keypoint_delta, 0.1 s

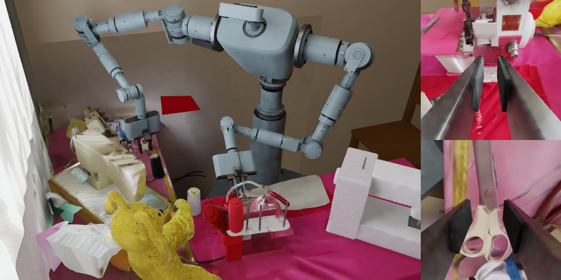R -296 1087 1522, -1 100 5, -87 2 -50, 41. L 115 1036 1132, 16 57 -80, -98 1 -19, 16. Camera 1132, 0 56 83, 100 0 0

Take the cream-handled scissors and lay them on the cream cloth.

R557488502493498501523502505 L490457493479546541492547541
